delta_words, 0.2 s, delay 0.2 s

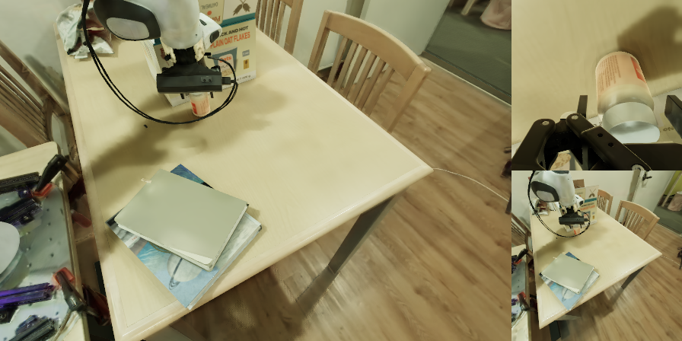R -161 450 624, -5 94 33, -100 -2 -9, 76. Camera 508, 0 78 62, 100 0 0

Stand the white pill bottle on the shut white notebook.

R right 3 down 2 tipaway 1 tipright 1 close 1
